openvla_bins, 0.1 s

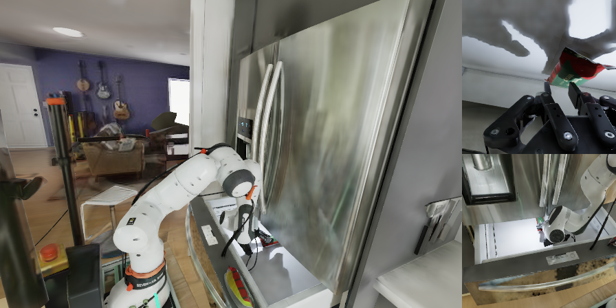R 226 491 1090, 79 48 39, -39 -11 92, 32. Camera 594, 7 -97 -25

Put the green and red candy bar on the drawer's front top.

128 127 130 130 130 129 210
